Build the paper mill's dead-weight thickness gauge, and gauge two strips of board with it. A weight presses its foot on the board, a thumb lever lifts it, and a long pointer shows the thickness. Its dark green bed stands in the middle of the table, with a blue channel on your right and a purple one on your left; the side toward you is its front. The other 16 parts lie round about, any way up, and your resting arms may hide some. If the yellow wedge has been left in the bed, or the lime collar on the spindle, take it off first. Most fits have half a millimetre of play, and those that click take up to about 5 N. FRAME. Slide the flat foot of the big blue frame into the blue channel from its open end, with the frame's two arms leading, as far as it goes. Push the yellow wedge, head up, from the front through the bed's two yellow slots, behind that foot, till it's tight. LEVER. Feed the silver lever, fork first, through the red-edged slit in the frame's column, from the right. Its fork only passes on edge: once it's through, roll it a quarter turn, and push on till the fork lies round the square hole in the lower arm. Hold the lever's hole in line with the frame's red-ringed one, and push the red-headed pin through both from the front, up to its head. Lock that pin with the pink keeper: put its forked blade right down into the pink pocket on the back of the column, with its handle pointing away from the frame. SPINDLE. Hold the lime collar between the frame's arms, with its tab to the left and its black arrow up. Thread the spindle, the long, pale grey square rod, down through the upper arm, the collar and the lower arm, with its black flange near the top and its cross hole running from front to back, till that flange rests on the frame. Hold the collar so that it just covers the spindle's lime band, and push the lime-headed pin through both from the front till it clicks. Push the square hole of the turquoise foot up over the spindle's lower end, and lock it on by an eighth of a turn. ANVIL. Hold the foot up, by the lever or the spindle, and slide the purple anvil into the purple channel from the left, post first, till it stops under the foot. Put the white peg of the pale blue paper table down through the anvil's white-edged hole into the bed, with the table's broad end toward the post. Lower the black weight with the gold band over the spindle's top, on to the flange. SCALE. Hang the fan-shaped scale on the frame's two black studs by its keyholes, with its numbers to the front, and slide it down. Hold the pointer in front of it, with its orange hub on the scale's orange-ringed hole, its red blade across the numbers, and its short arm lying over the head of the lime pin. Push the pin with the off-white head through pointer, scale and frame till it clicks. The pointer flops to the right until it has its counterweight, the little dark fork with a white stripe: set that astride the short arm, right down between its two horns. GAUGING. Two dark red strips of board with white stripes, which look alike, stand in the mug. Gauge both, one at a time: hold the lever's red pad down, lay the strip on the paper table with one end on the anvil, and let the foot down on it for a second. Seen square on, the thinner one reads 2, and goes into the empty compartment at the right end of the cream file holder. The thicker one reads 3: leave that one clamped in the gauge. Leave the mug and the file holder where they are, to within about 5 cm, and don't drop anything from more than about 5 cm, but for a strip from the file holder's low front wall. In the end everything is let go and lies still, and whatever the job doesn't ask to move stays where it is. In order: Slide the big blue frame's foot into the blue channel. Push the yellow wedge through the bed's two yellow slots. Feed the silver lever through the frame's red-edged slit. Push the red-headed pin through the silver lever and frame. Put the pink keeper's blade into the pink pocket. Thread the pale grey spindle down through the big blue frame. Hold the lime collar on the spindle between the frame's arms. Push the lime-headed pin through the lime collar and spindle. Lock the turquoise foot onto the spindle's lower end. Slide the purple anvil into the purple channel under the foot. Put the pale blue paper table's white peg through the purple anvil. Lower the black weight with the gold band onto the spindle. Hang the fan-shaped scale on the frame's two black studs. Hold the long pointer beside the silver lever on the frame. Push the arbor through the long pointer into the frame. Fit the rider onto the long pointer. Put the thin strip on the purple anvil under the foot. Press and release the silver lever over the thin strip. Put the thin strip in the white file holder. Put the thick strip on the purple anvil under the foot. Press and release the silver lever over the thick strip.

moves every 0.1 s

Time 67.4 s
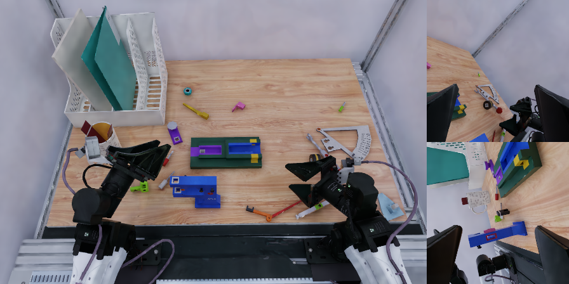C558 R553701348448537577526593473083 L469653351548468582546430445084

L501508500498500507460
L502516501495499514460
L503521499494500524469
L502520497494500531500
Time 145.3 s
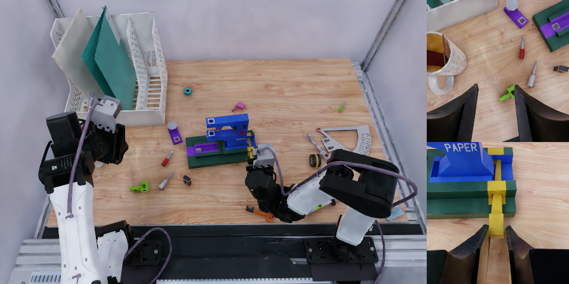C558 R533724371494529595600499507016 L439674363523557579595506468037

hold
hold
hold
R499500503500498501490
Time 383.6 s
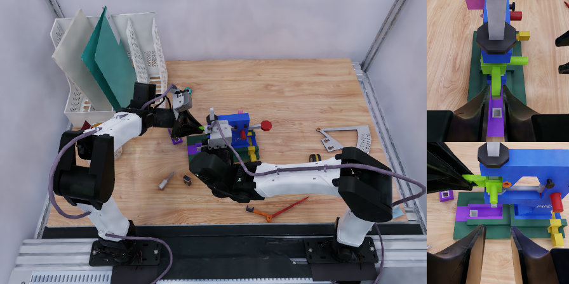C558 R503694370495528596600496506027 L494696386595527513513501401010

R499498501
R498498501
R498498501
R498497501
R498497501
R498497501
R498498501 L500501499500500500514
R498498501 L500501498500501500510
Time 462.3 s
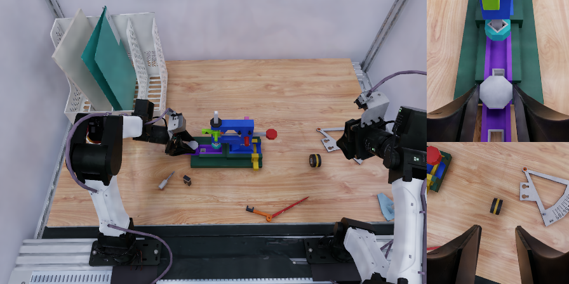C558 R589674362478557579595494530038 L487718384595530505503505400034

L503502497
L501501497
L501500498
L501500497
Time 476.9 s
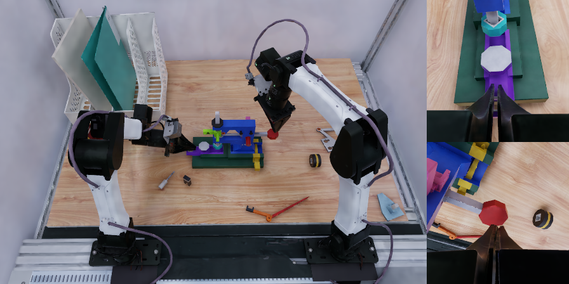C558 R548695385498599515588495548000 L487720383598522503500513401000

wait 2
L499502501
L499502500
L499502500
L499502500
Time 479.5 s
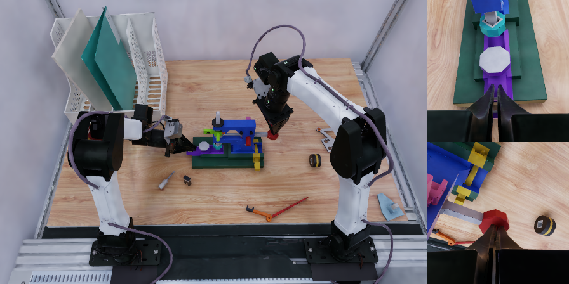C558 R547700386497599515588495548000 L487720383597522503500513401000

R502512496
R502512497
R502510497
R501507497
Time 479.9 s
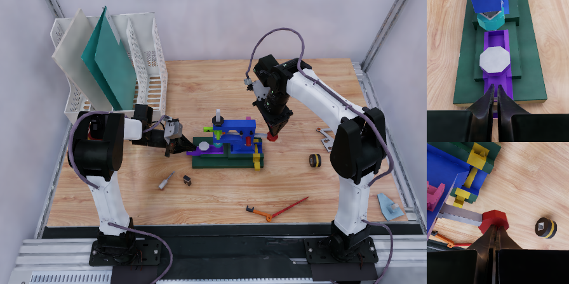C558 R547702385497599515588495548000 L487720383597522503500513401000

R501504497
R501503497
R501502497
R501501497
R501501497
R501501497
R501501498
R501501497
R501501498
R501501498
R501501498
R501501498
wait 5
L501500501
L502499502
L503499502
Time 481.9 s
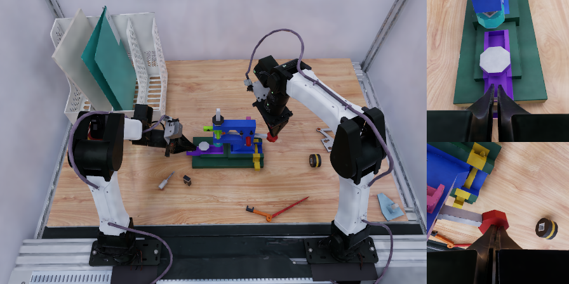C558 R547702385497599515588495548000 L487720383597522503500513401000

L504499501
L505500501
L506500500
L505500499
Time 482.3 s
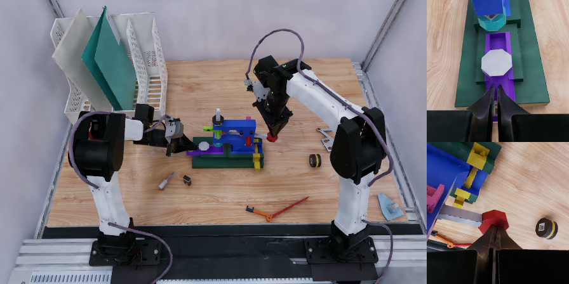C558 R547702385497599515588495548000 L489720383598522503500514401000

L505500499
L505500500
L505500500
L505500501
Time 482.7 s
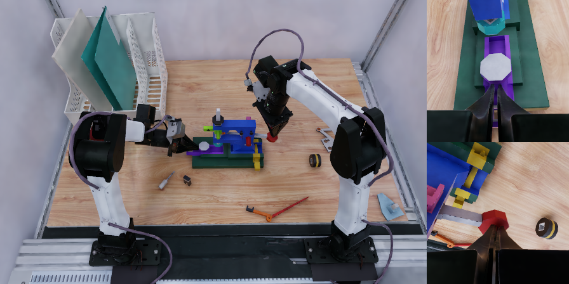C558 R548702385497599514588495548000 L490719383598522503500513401000

L505501501
L506500501
L506500500
L507500500
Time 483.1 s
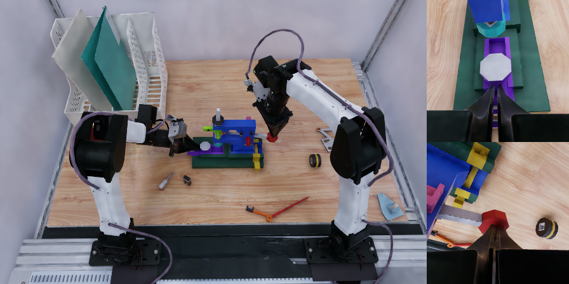C558 R548702385497599514588495548000 L491720383598522503500513401000

L507500501
L508500501
L508500501
L508500501
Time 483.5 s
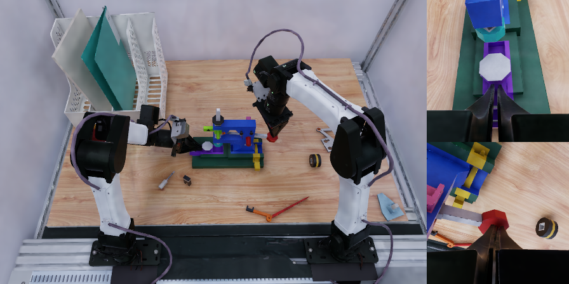C558 R548702385497599514588495548000 L493720383598522502500513401000

L508500501
L509499502
L509499502
L509499502
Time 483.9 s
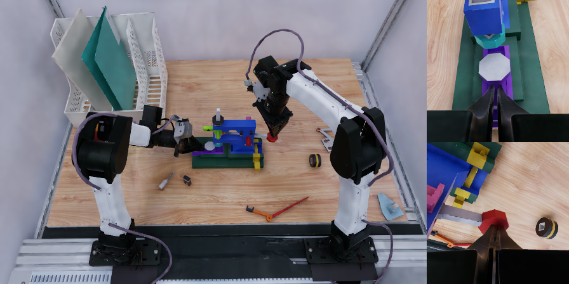C558 R548702385497599514588495548000 L495720383598522502499513401000

L509499502
L509500502
L510500502
L510500501
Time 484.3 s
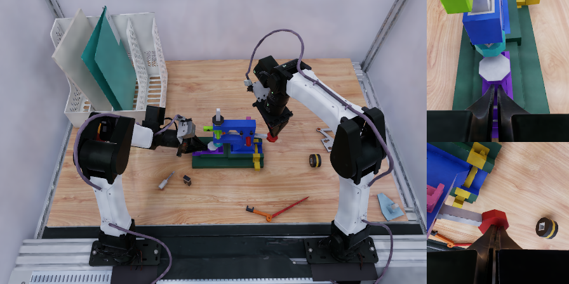C558 R548702385497599514588495548000 L497720383598522502499513401000

L509501501
L508501501
L507501502
L507501502
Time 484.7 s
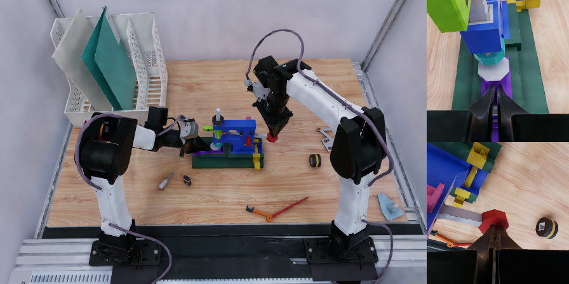C558 R548702385497599514588495548000 L499719382598522502499513401000

L507501502
L507502501
L507503501
L505503501
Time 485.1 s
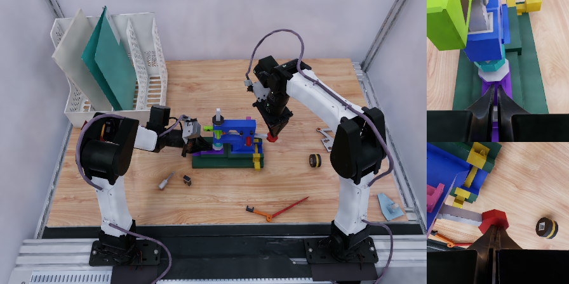C558 R548702385497599514588495548000 L501719382598522502499513401000

L504504501
L503503501
L503503501
L503503501
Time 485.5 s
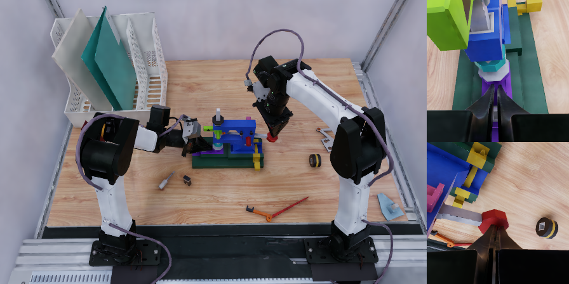C558 R548702385497599514588495548000 L501719382598522503500513401000

L503503501
L503503501
L503503500
L502502500
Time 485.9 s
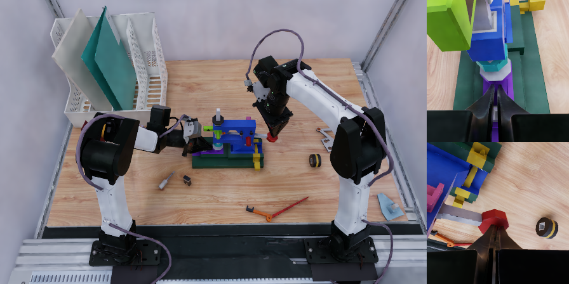C558 R548702385497599514588495548000 L501720383597523504501513401000

L502502499
L502501499
L502501499
L502501499
L502501499
